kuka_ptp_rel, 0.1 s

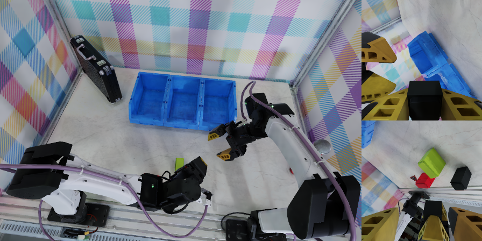R joints 12 81 66 -69 -44 52, 224 -140 188, -6 69 -72, -63 -58 -51, 55. L joints -84 94 51 8 -49 86, 167 -88 159, 80 -45 -39, -10 54 -84, 31. Camera -128 -44 833, 57 4 -82, 10 -99 2

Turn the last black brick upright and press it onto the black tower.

R: PTP_REL {A1 -2.60, A2 0.25, A3 0.04, A4 0.43, A5 0.03, A6 0.06}
R: GRIP(56.0)
L: PTP_REL {A1 -0.21, A2 1.00, A3 3.38, A4 -6.66, A5 0.80, A6 -5.38}
L: GRIP(23.6)
